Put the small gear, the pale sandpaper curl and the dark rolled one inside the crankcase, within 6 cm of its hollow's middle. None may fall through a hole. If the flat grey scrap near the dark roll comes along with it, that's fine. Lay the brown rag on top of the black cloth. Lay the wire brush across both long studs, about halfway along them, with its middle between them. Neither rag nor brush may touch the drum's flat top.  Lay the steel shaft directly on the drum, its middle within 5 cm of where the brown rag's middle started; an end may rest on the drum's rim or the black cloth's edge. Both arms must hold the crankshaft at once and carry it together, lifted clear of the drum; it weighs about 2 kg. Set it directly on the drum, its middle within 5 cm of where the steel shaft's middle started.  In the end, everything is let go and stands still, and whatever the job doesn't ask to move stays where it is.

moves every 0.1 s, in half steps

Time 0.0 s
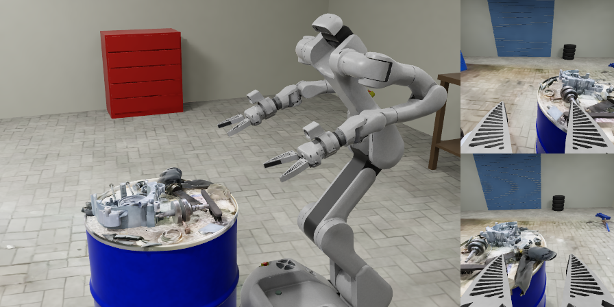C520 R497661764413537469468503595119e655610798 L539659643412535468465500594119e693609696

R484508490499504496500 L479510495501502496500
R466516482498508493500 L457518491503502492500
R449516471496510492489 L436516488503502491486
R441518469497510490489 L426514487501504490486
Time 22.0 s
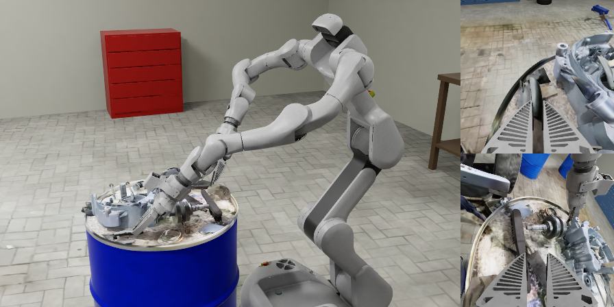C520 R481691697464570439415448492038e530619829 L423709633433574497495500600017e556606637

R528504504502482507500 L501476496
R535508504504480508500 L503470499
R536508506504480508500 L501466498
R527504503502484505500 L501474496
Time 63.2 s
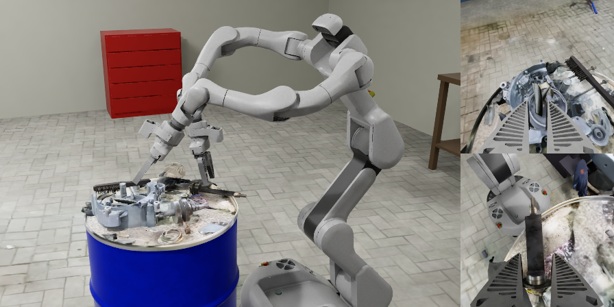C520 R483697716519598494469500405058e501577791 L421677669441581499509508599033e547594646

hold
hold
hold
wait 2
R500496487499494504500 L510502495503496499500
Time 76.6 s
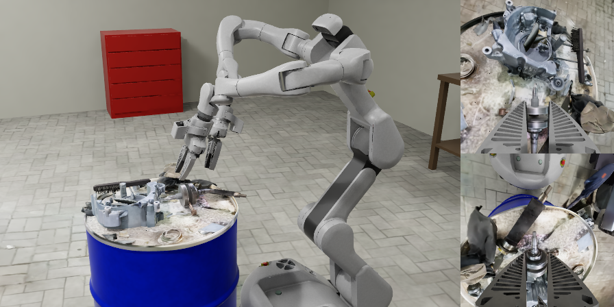C520 R484680709476592469539480410040e508570815 L457680690462592508461476589041e552567635

hold
hold
hold
hold
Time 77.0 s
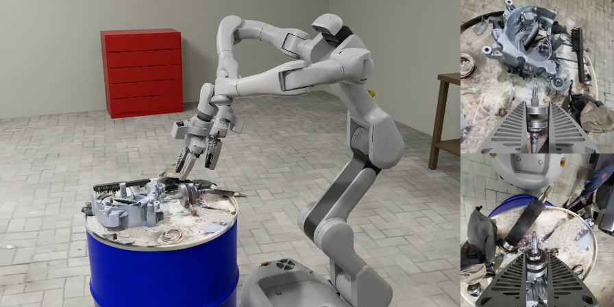C520 R484680709476592469539480410040e508570815 L457680690462592508461476589041e552567635

hold
hold
hold
hold
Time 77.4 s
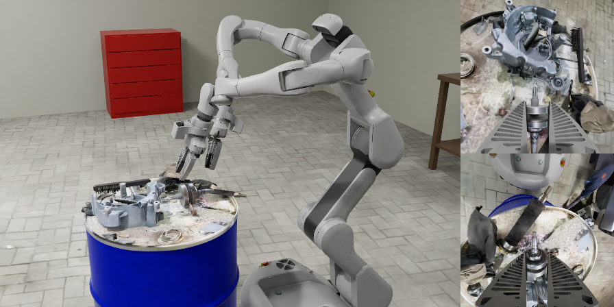C520 R484680709476592469539480410040e508570815 L457681690463592508461476589041e552567635

hold
hold
hold
hold
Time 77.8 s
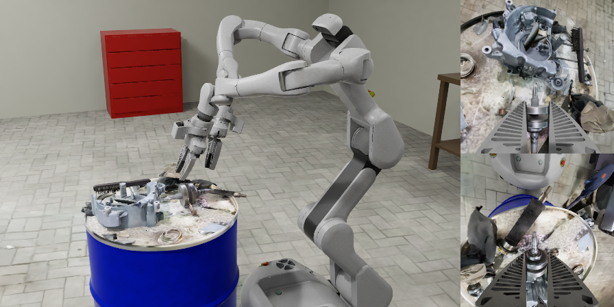C520 R484680709476592469539480410040e508570815 L457681690463592508461476589041e552567635

done
